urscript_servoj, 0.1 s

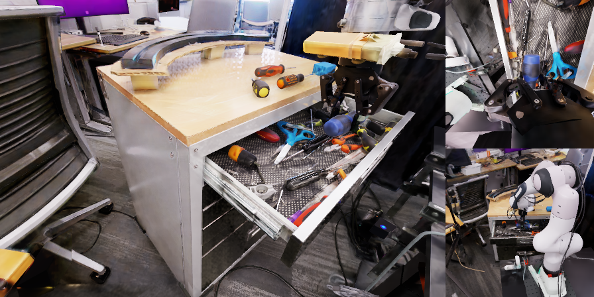R joints -8 4 22 -144 4 139 114, 415 121 -9, -15 3 -99, 96 -23 -15, 40. Camera 341 602 201, 52 -62 -59, -74 -67 6
servoj([-0.1328, 0.0648, 0.3870, -2.5053, 0.0758, 2.4271, 1.9901])
rq_move(133)

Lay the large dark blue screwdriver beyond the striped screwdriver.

servoj([-0.1519, 0.0394, 0.4007, -2.5175, 0.1017, 2.4093, 1.9579])
rq_move(255)
